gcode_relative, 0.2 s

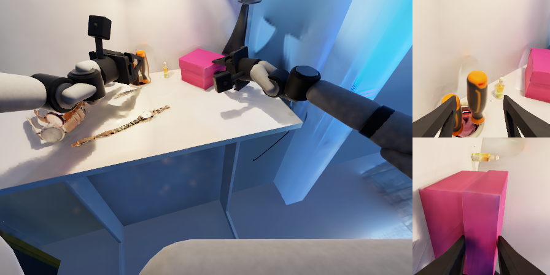R 636 27 62, 63 73 -25, 16 19 97, 32. L 608 263 99, 93 -33 -17, -33 -94 1, 48. Base. Camera 64 62 348, 70 0 -72, 0 -100 0

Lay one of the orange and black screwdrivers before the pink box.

T1 G91 G1 X-0.3 Y0.5 Z-0.3 A0.0 B-0.2 C0.0 S45.6
T2 G91 G1 X4.6 Y2.2 Z2.4 A0.3 B-0.3 C0.3 S48.8
